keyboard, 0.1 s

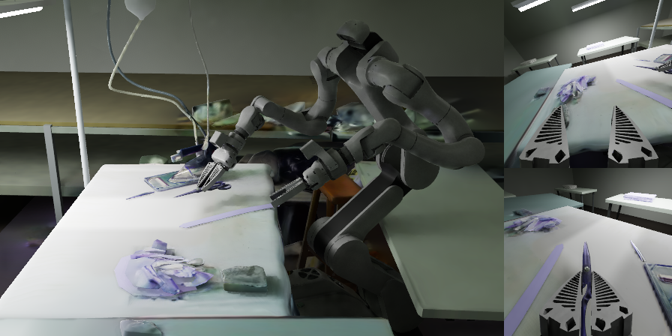R -186 762 1884, -56 67 -49, -66 1 75, 21. L 68 653 1506, -84 52 -12, 1 24 97, 115. Camera 826, 0 34 94, 100 0 0

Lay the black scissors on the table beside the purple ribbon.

R> a15 s7 e1 x21 L> a6 f1 k2 e2 l1 x6
